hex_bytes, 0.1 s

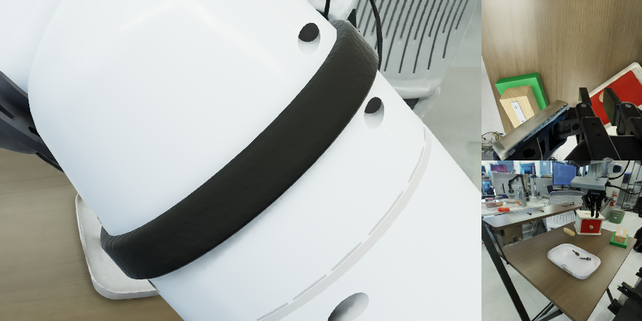R 134 536 747, 22 97 7, -34 1 94, 22. Camera 690, 9 63 77, 99 -15 0

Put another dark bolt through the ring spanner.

8537B781481289B8AFC1E
